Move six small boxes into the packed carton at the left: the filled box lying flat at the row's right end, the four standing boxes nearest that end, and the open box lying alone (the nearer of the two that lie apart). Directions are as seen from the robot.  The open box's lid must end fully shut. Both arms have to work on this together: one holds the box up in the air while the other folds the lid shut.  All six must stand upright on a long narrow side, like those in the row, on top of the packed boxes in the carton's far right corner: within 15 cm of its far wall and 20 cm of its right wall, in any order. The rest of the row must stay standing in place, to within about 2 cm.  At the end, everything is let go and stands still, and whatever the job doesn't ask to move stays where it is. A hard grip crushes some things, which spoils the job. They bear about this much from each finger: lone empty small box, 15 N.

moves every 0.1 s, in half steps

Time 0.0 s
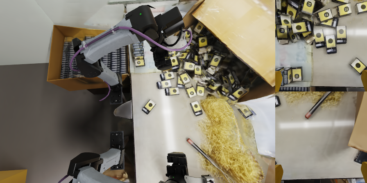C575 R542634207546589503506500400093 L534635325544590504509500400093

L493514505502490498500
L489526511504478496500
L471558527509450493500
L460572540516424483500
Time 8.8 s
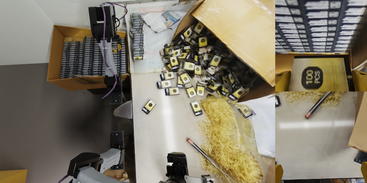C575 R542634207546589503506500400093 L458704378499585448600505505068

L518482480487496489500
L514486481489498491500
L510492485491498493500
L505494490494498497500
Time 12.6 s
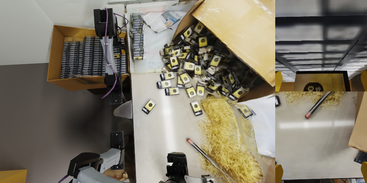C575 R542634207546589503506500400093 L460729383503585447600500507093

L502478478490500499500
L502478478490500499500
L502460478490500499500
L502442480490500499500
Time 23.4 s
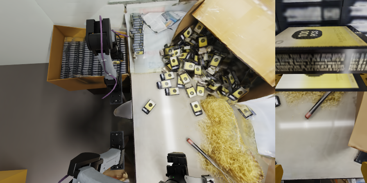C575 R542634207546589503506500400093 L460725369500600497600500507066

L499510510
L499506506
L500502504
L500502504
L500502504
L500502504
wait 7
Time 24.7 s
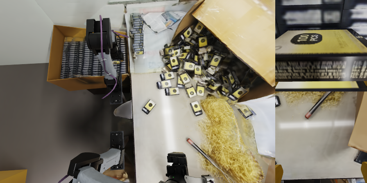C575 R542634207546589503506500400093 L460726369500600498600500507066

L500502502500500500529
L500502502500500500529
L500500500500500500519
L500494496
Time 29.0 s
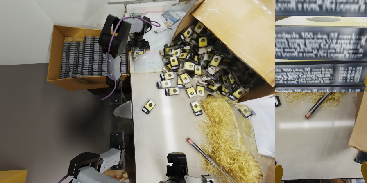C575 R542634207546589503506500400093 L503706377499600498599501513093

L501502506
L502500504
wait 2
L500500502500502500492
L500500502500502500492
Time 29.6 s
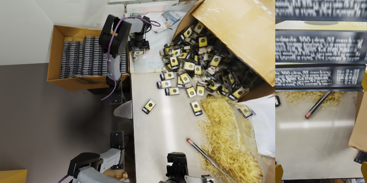C575 R542634207546589503506500400093 L503706377500600499599500513088

L500500500500502500484
L498502500500500500484
L498502500500500500484
L498502500500500500484
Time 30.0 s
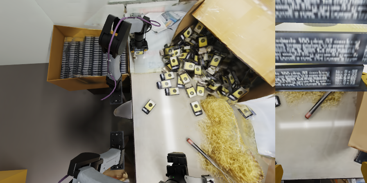C575 R542634207546589503506500400093 L503706378500600499599500513067

L498502498498500500484
L498502498498500500484
L498502498498500500492
L498502498498500500492
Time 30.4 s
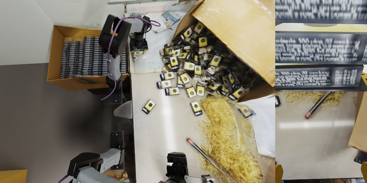C575 R542634207546589503506500400093 L503706378500600499599500513066

L499488492498500500492
L499474486
L500444482
L500412476
L480402474500502500490
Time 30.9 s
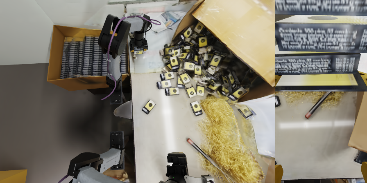C575 R542634207546589503506500400093 L503702377499600498599501513066

L461406472
L409440463500506500490
L363472459498510502490
L336516434496510502490
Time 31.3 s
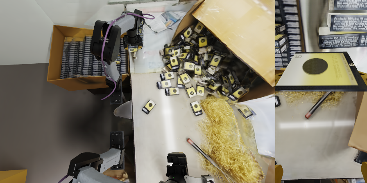C575 R542634207546589503506500400093 L489694374500600500599500513066

L340544412494512501490
L368562407500514500490
L387566419506516499490
L421550448510516497490
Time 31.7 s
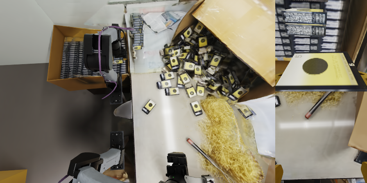C575 R542634207546589503506500400093 L466705357500600492599501513066

L444534472514514499490
L472514497514514499490
L488502503514512499490
L496496504510508501490
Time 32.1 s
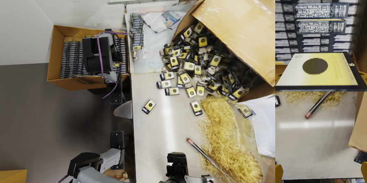C575 R542634207546589503506500400093 L461708356500600496600500508066

L498496500508504501490
L498496496
L499496494
L499496494
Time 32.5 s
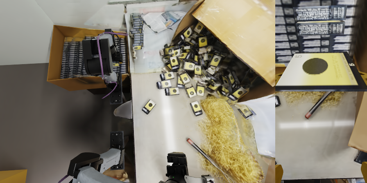C575 R542634207546589503506500400093 L461708356500600498600500506066

L498498496
hold
hold
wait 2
L500516502
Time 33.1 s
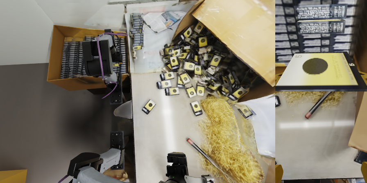C575 R542634207546589503506500400093 L461708355500600499600500506066

L500532504
L500548504
L500560504
L499564506
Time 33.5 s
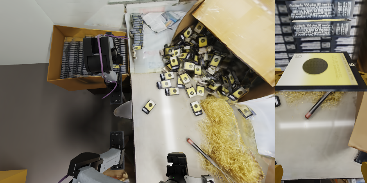C575 R542634207546589503506500400093 L461714354500600498600500506066

L499564510
L499556514
L499548514
L499540514
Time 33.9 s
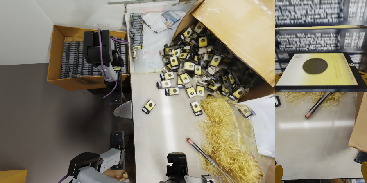C575 R542634207546589503506500400093 L461722355500600498600500506066

L499534510
L499524506
L500516504
L500512502
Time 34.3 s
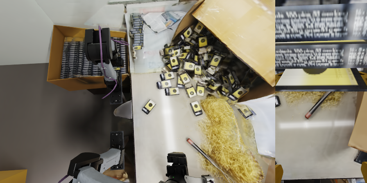C575 R542634207546589503506500400093 L461725356500600500600500506066

L500510498
L501510494
L501510494
L501508494
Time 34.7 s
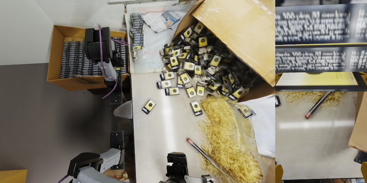C575 R542634207546589503506500400093 L461726356500600499600500506066

L500504498
hold
hold
R500500500500500500495 L500502500500500500529
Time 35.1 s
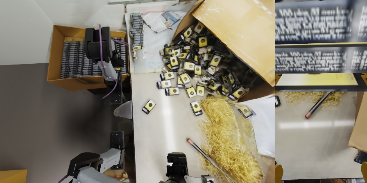C575 R542634207546589503506500400093 L461726356500600499600500506070

R500500500500500500495 L500502500500498500529
L500500500500500500519
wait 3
R497510512500496502500 L500482500
R494520523498492504500 L500464500
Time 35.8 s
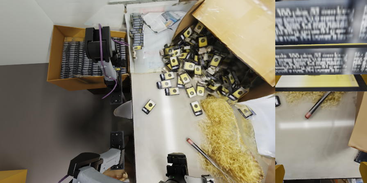C575 R542634208545589503507500400089 L461726355500600498600500506093

R485548555495482508500 L500416500
R478568580493474509500 L500372504
R472582600491470507500 L516346498
R474586606489470505500 L537344475492500499500
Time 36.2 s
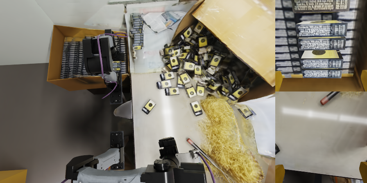C575 R537648223534593509526500403089 L461708360500600507600500507093

R477592608489470505500 L578372439484500498500
R483592609489470505500 L612392421480500498500
R485594609489472505500 L635408413482498500500
R487598611491472505500 L639412417486490501500
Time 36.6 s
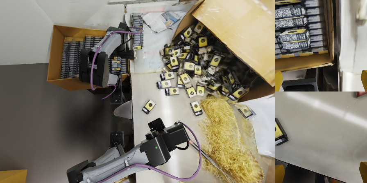C575 R530664242525596511548498412089 L481691353501600503600499496093

R487606615489472509500 L638412423490484503500
R487608615489470509500 L634410427492480503500
R486608619491470509500 L628412424492480503500
R484608619491470509500 L622418419491484505500
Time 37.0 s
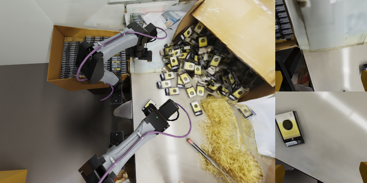C575 R526681262514599509565498424089 L507678343503600502600497493093

R483602613493470509500 L611422416493486507500
R482596607493472509500 L602424418493488507500
R490568583497478506500 L569442434495488508500
R498540566502484502500 L539458452495488510500
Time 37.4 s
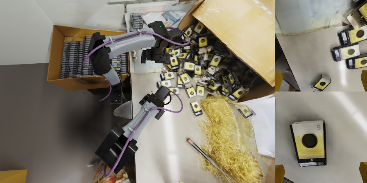C575 R522698275506600504576498435089 L526667333504600501600496493093

R506512543506492499500 L505476470495490510500
R505500529506496499500 L494484481495492510500
R500498518 L489490485497496508500
R497498514 L491490487497498506500
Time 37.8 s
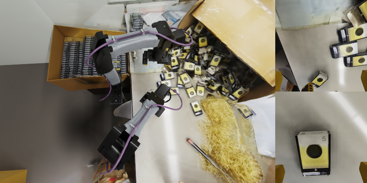C575 R523699278508600506577498436089 L526666331501600500600499497093

R497498512 L493490487
R495498512 L495490487
R495500510 L497492490
R496502504 L497496494
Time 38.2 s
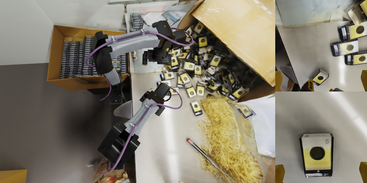C575 R523698280507599507578499437089 L526665330500600499600500497093

L496500498
L498500498
hold
hold
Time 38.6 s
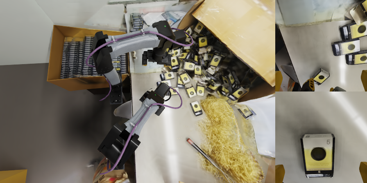C575 R523698280507599507578499437089 L525665330499600499600501497093

hold
R496510500498500502495
R490520497494502503495
R486532497491502507495
R486540497489502507495
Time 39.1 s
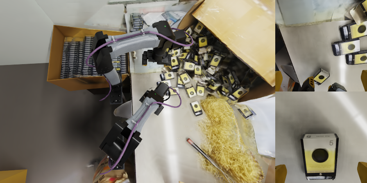C575 R521702280504600504578499438083 L525665330499600499600501497093

R490540497491504507495
R496536498491504505495
R498530500493504505495
R500526500494504503495
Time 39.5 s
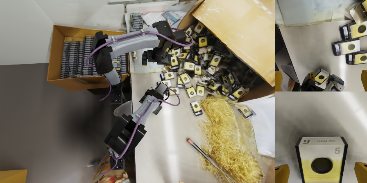C575 R520707279500600499579499438076 L525665330499600499600501497093

R500514502498504502495
R500506500500504500495
R500502500500504500495
R500502500500504500495
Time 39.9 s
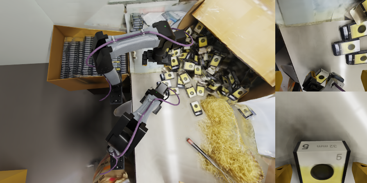C575 R520709279500600499579499438070 L525665330499600499600501497093

R498502500500504500495
R498502498500504500495
R498502498500504500495
R498502498500504500495
